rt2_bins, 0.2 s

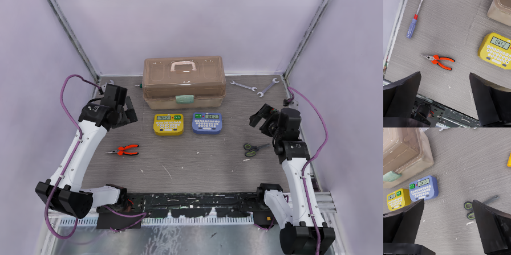R 281 -295 225, 86 1 -51, -23 -88 -41, 90. L 278 290 248, 57 30 -76, 39 -92 -6, 90. Camera -171 -9 972, 50 1 -87, -1 -100 -1

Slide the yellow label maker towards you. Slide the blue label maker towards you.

0 130 132 127 126 128 129 0 130 124 126 128 126 125 0
